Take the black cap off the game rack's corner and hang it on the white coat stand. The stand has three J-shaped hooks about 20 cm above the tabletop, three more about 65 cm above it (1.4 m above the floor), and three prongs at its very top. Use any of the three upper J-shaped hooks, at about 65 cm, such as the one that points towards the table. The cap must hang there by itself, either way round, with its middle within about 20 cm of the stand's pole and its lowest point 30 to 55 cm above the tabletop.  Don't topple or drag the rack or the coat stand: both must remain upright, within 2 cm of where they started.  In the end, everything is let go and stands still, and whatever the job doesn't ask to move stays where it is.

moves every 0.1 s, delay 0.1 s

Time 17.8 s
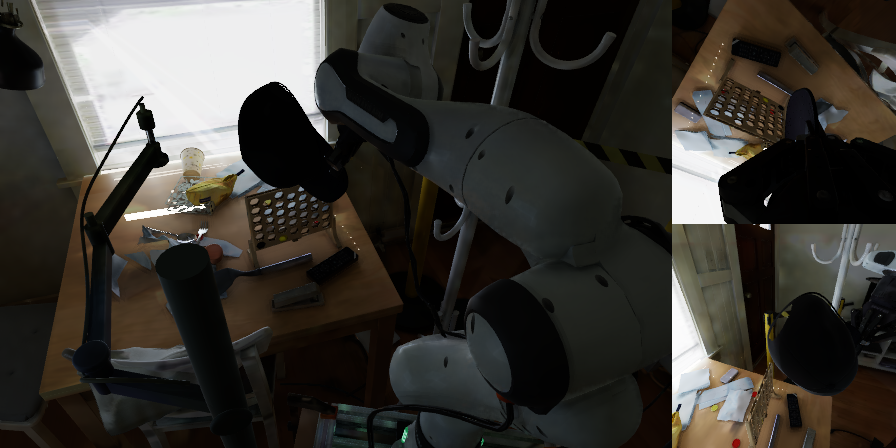C542 R506627437472593524445505417002e559581307

R555453467511513500498
R554454468511513500498
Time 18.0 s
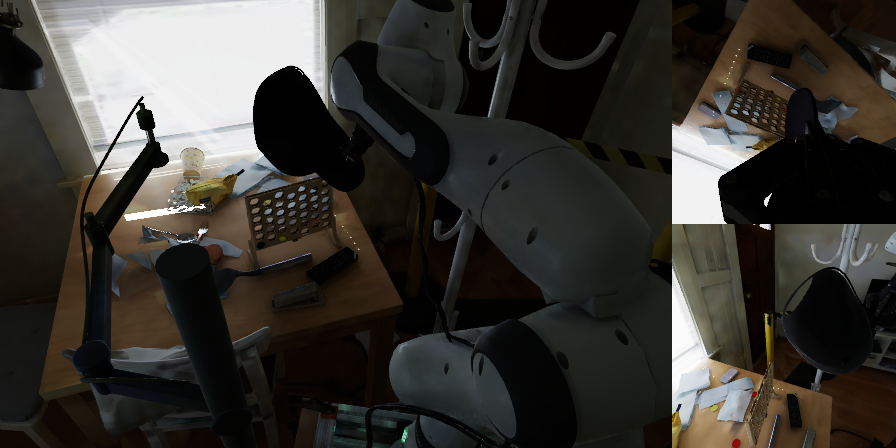C542 R514619434474591532440511421002e559586299

R554454469511513501498
R556455473511513501498
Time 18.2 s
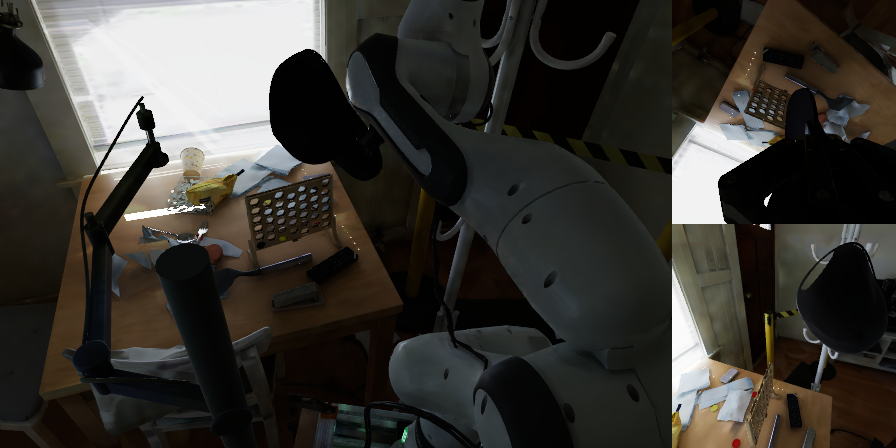C542 R522611430477589539435516426002e559590292

R558456476510513501498
R555465484509511501498
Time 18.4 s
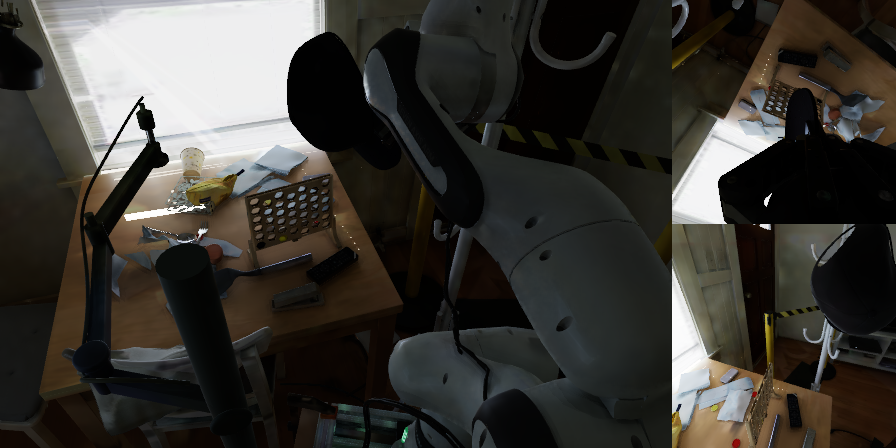C542 R531604427481586547430521432002e558595287

R551473490507509501498
R548481496506507501498
